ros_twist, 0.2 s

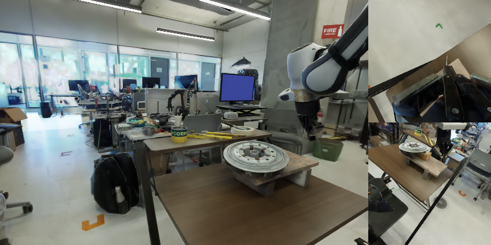R 654 -200 172, -1 -40 -91, -86 47 -20, 2. Camera 243 530 358, 89 -40 -20, -40 -91 2

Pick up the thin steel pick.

twist: {linear: {x: 0.049, y: -0.032, z: 0.007}, angular: {x: -0.52, y: 0.47, z: 1.17}}
gripper: {position: 0.000}
